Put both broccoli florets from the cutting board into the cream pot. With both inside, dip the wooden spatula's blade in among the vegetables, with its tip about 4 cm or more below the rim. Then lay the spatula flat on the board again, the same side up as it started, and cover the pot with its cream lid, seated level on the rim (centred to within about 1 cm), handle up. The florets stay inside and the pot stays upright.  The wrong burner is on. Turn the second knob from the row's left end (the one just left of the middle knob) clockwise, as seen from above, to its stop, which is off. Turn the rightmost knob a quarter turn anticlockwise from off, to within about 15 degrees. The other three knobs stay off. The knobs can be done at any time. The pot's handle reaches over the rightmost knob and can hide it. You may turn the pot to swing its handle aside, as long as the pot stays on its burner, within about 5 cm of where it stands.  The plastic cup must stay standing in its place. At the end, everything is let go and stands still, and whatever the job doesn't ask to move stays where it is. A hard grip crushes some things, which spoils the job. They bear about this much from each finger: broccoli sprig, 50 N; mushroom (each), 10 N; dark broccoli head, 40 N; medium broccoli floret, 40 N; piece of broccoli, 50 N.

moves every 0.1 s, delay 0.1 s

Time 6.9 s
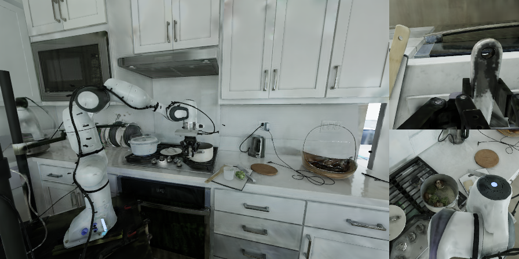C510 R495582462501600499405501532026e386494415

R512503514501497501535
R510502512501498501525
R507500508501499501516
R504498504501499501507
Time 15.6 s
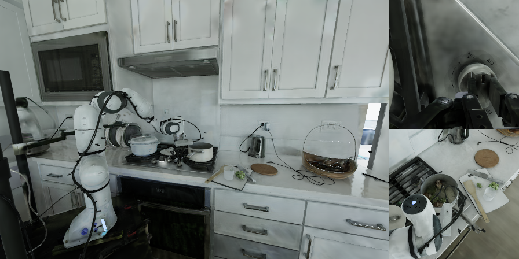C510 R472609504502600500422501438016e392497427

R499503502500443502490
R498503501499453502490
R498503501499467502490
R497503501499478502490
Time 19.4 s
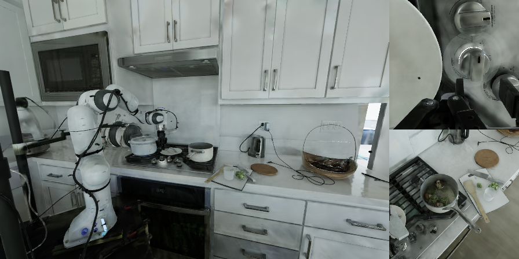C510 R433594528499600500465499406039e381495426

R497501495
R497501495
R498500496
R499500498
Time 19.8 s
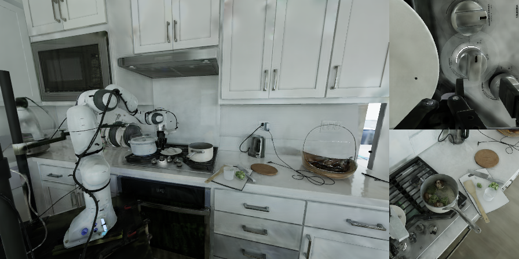C510 R432595527499600499464499407039e381495425

hold
R502500501
R503501502
R503501503
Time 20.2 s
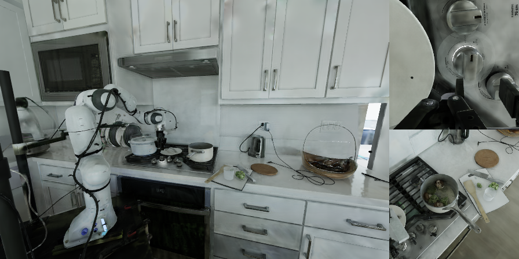C510 R432594526499600499464499407039e380495424

R502501503
R501501502
R501501502
R501501501
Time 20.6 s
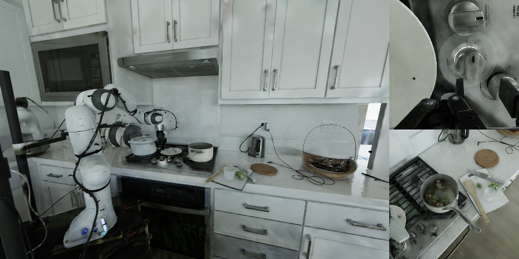C510 R432594527500600500464500407039e380495425

R501501501
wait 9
R500504501
R500508501
R500519501
R499526500
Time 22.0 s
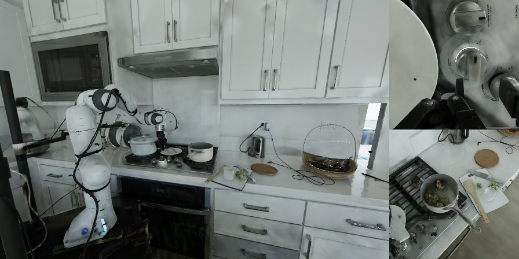C510 R432596528499600500464500407039e381495425

R499528499
R498526499500499499500
R498521499
R498517499
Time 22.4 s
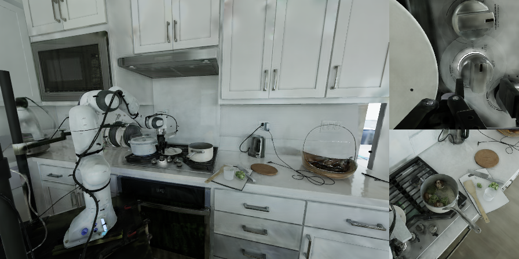C510 R432604528499600500464500407039e383495427

R498513498
R498510498
R499509498
R499510498
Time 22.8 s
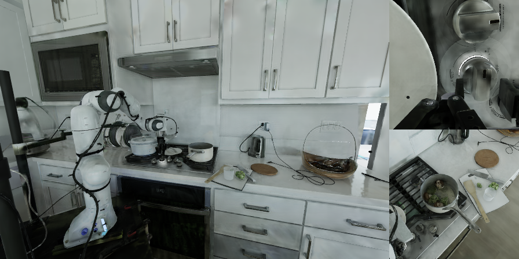C510 R432608528499600500465500406039e384496429

R498510498
R498508498
R498505499
R498502499499500499462
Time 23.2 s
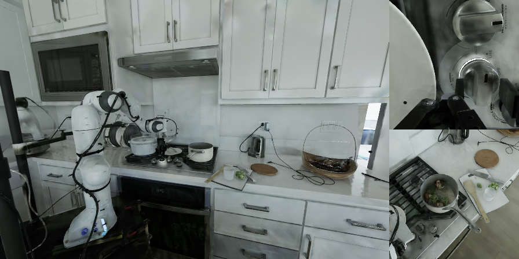C510 R432610528499600500465500406039e384496429

R498501499499500499462
R498501499499500499465
R498501499500500500475
R499500500500513500485
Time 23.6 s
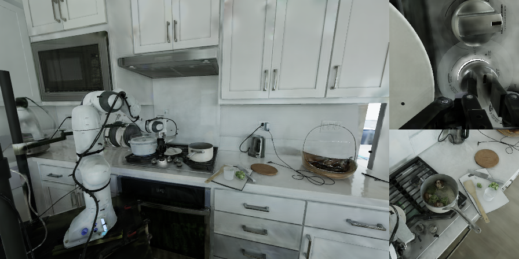C510 R432610527500600500466500406016e384496429

R499500500500525500485
R499500500500543500484
R499500500500556500490
R499500500500564500490
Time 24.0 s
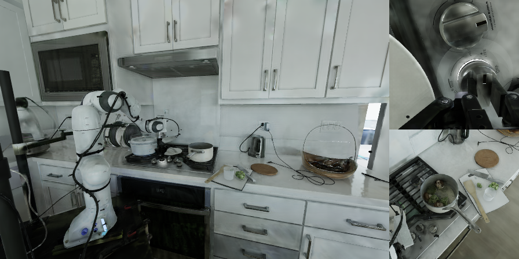C510 R432610527500600499436499423016e384496429

R499500500500568499490
R499500500501569499490
R499500501501570499490
R499501501501557499490
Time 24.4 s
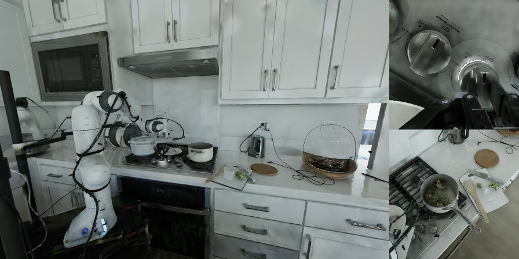C510 R432610527499600499401499490015e384496429

R499501501501545499490
R499501501501533499490
R499500501501526499490
R499500501501521499490
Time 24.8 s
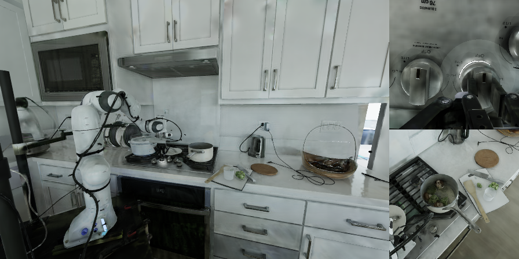C510 R432610527499600499402499522015e384496429

R499500501501519499490
R500500500500500500490
R500500500500500500490
hold
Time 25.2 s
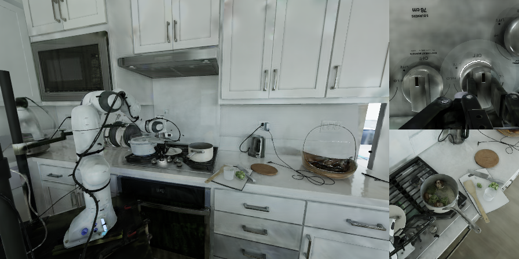C510 R432610527499600499404500527016e384496429

hold
hold
R500500500500500500523
R500500500500500500523
